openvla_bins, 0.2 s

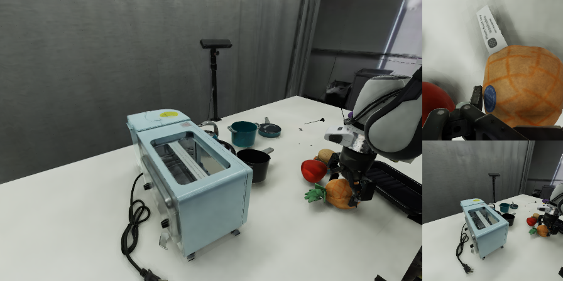R 391 161 621, 1 87 50, 12 49 -86, 84. Camera 484, -1 -87 -50

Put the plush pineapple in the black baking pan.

128 128 128 128 128 128 243
